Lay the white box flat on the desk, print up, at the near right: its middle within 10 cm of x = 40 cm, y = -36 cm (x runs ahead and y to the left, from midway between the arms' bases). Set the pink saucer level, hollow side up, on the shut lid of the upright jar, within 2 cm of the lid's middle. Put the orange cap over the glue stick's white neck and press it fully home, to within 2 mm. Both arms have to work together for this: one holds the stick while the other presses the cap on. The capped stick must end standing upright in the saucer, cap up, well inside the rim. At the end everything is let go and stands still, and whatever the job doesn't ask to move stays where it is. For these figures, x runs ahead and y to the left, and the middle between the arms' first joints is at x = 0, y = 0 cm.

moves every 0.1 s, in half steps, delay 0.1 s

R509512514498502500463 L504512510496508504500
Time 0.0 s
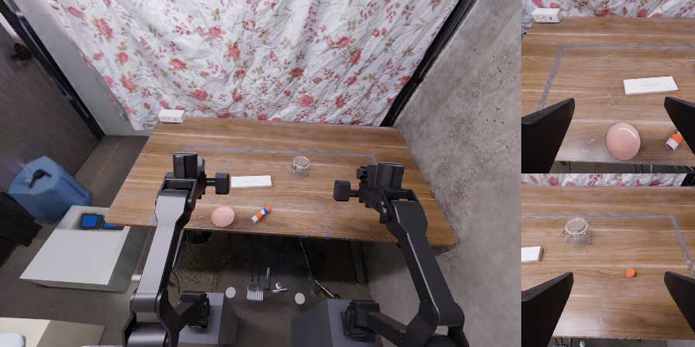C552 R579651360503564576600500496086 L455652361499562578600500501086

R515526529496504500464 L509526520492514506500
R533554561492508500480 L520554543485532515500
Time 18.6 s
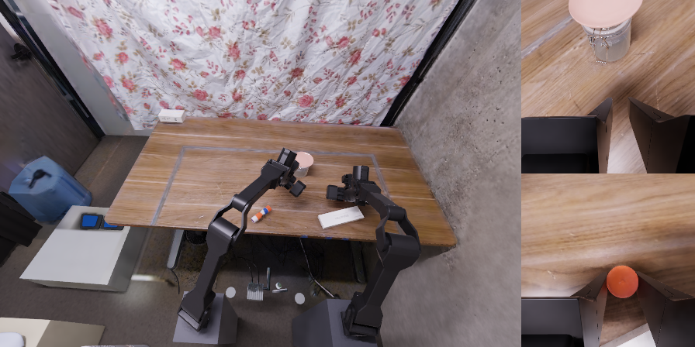C552 R596708388508587549599500484022 L530697393531579553586501449022

R500466500 L477510473461436470533
R500484500 L479508471463436472519
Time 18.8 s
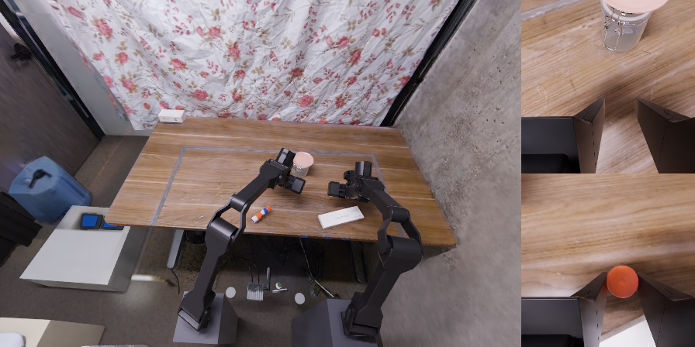C552 R596706388508587549599500484022 L528698390527583548595486470049

R500494500 L477510473463434474500
L477510473465432476500
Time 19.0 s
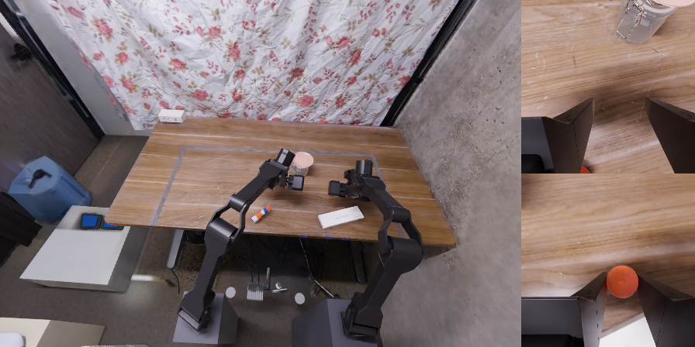C552 R596705388508587549599500484022 L526699388524587544597476495048

L475510473465430476500
L477510471467430477500
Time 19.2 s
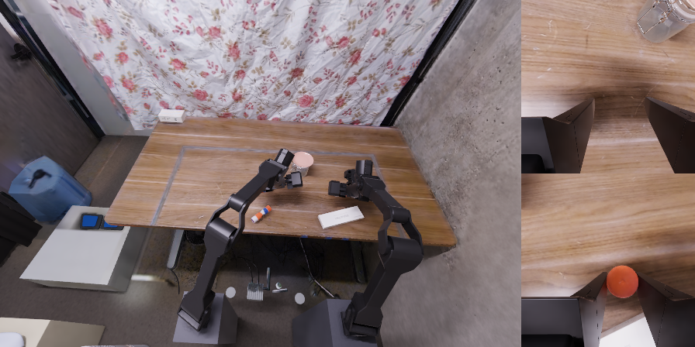C552 R596705388508587549599500484022 L525699386521589541594471515048

L477508471469430479500
L477510473469428483500
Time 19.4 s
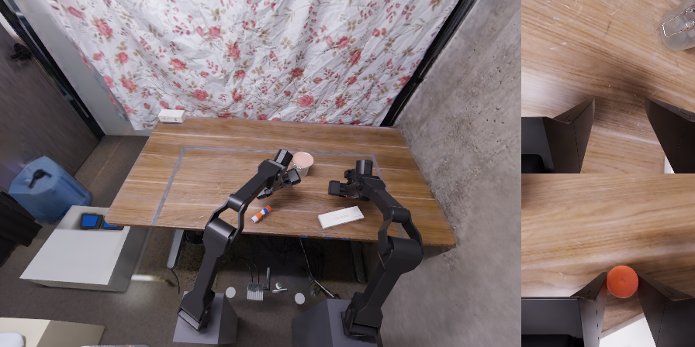C552 R596705388508587549599500484022 L523700383518592536585467541048

L477510473469426483500
L477510473471426485500
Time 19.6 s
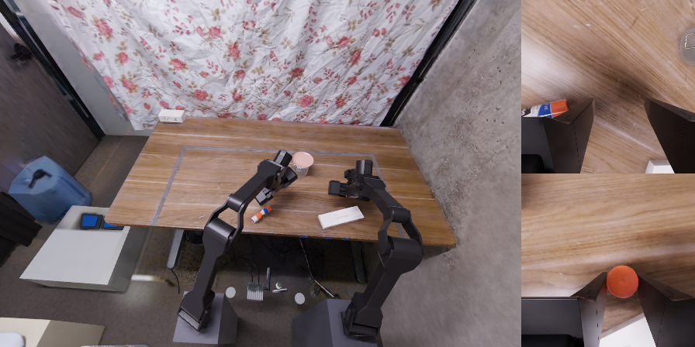C552 R596705388508587549599500484022 L521700380514594530570469565048

L477512471471426487500
L477510471473426489500
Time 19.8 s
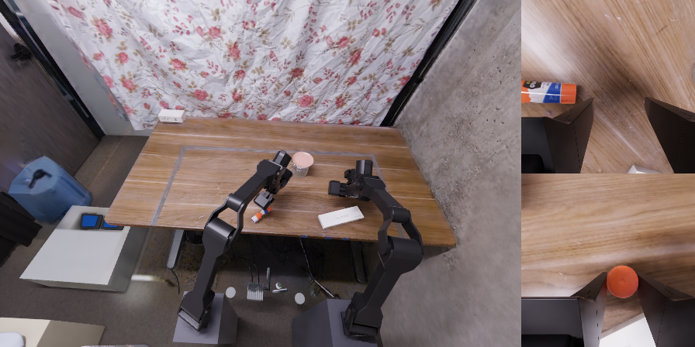C552 R596705388508587549599500484022 L518701378511596525549473583048

L477508473476424491500
L477508473478422493500
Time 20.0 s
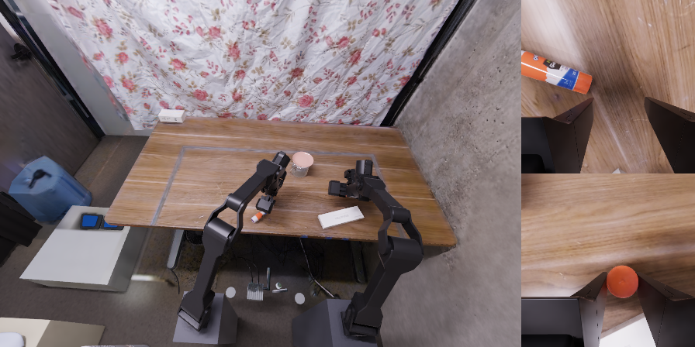C552 R596705388508587549599500484022 L516702375507598517518482597048

L477508473478422495500
L477510471478422497500
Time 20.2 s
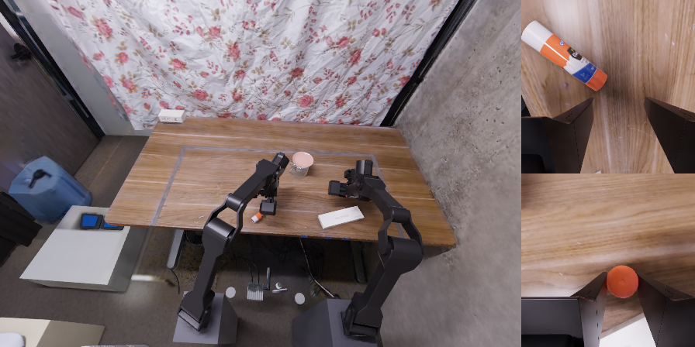C552 R596705388508587549599500484022 L514703373505599513498487599048

L475510473478422499500
L477510473480424501500
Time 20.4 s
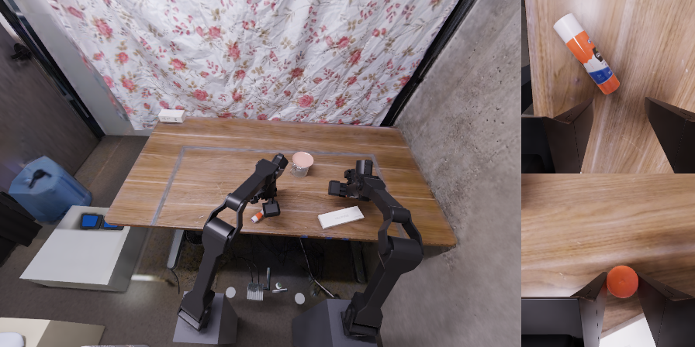C552 R596705388508587549599500484022 L511704370502600507471494596048

L479508473482426503500
L485506481488444503500
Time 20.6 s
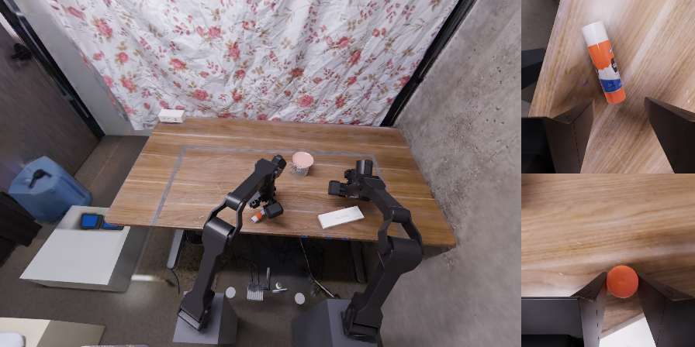C552 R596705388508587549599500484022 L508704368500600501448499585048

L491506486492462502500
L496504494498484500500
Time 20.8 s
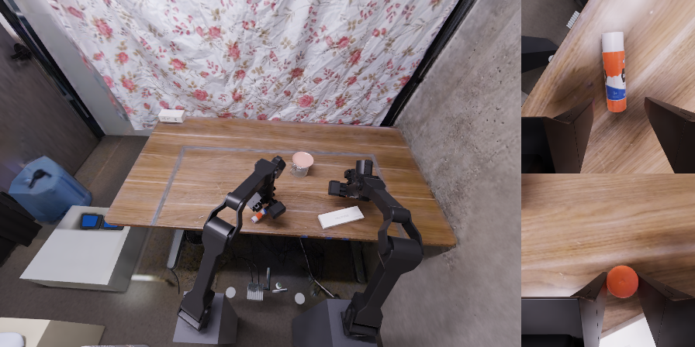C552 R596705388508587549599500484022 L507705366498600498435500576048

hold
hold
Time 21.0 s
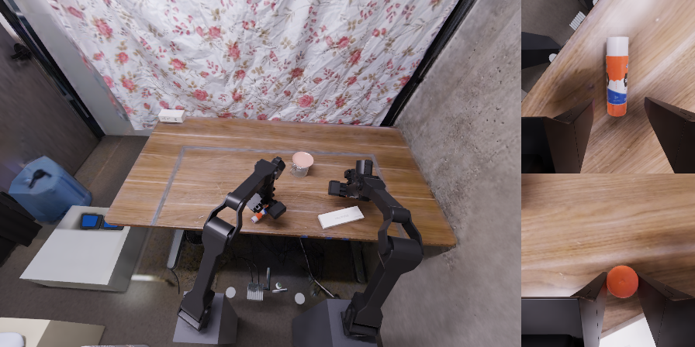C552 R596705388508587549599500484022 L507706366499600498434500575048

hold
hold
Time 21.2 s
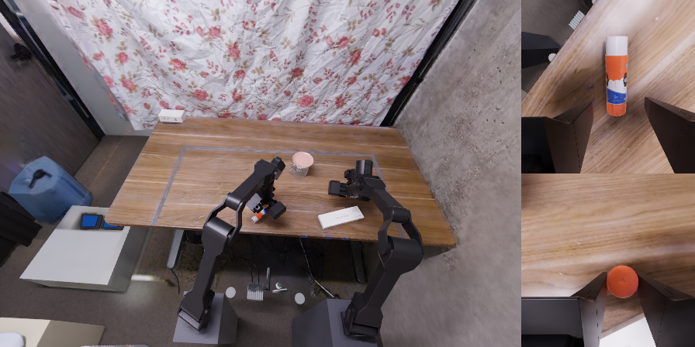C552 R596705388508587549599500484022 L507706366499600498434500575048

hold
L502508502
L500520500
L500542500498504500500
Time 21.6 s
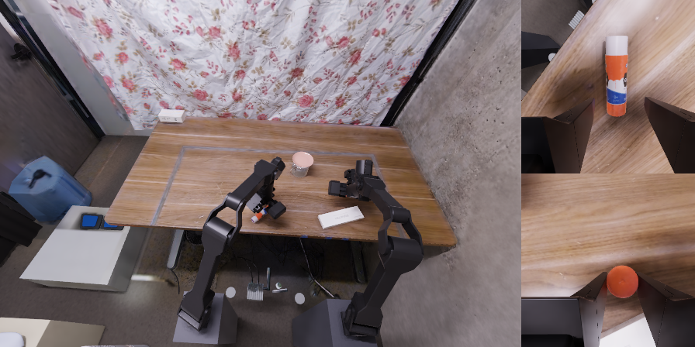C552 R596705388508587549599500484022 L507707366499600499434500575048

L500562500498506502500
L500556502
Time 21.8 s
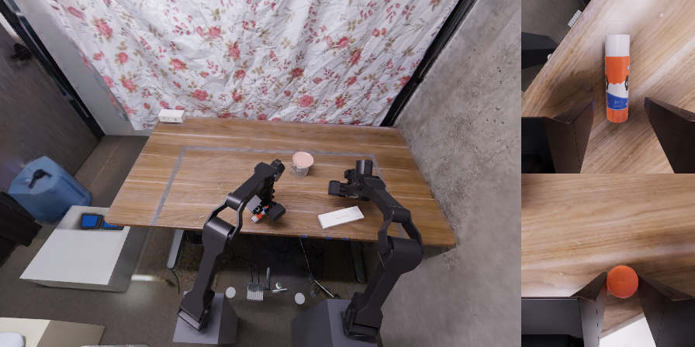C552 R596705388508587549599500484022 L507714366498600498436501577048

L498542502
L500524502
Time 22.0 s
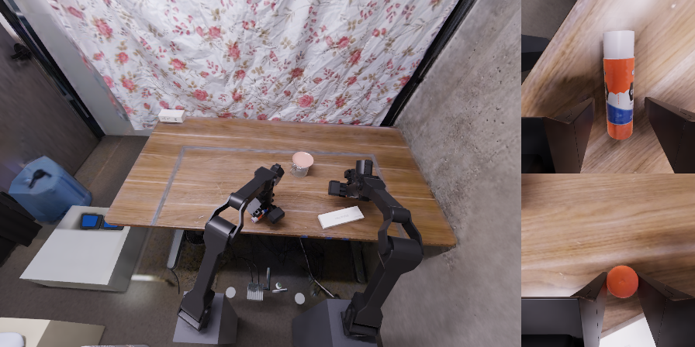C552 R596705388508587549599500484022 L507717366498600498436501577048

L500514500
L500506500500500500460
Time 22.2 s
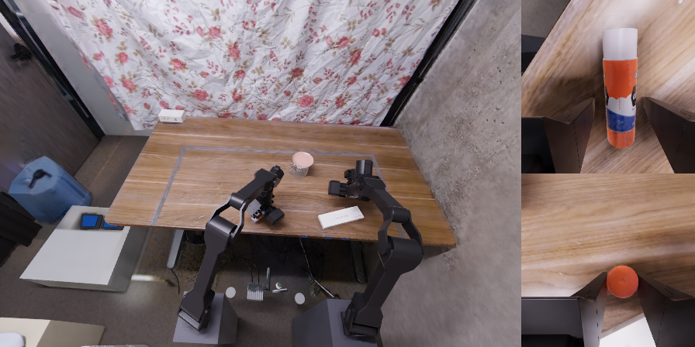C552 R596705388508587549599500484022 L507719366498600498436501577041

L500502500500500498460
L500500500500500500467
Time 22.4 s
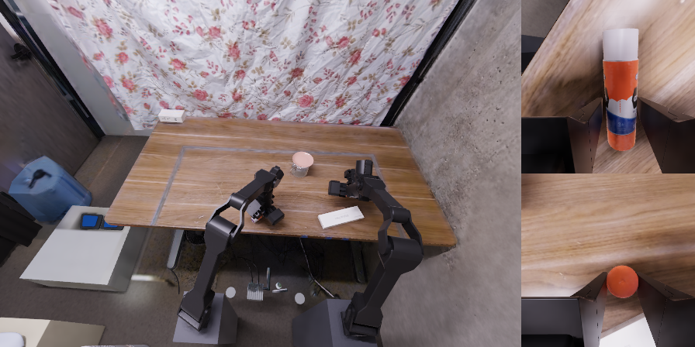C552 R596705388508587549599500484022 L507719366498600498436501577023

L498500500500500500478
L498500502500500500478
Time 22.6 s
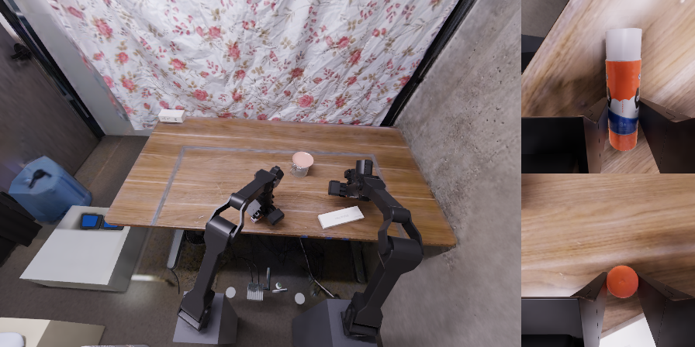C552 R596705388508587549599500484022 L507719366498600498436501577023

L500500500500500500478
hold
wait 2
